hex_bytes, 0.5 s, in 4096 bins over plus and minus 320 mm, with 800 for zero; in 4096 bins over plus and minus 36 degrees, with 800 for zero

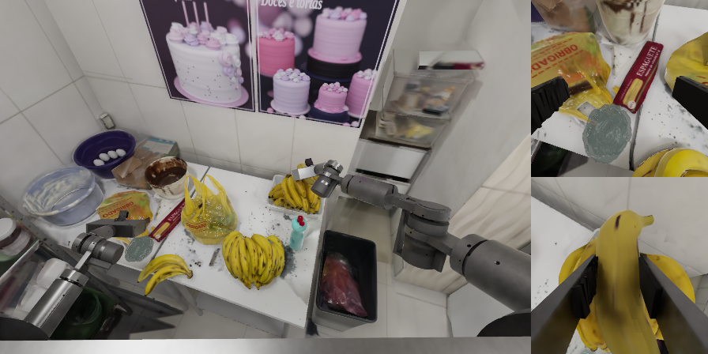R 173 841 774, -19 77 61, 96 1 29, 32. L -532 883 552, -1 71 70, 100 3 -2, 96. Base. Camera 1087, 0 75 66, 100 0 0

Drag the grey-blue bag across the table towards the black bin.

7F280080D7F27F87F06DA800800800800800800006800800800
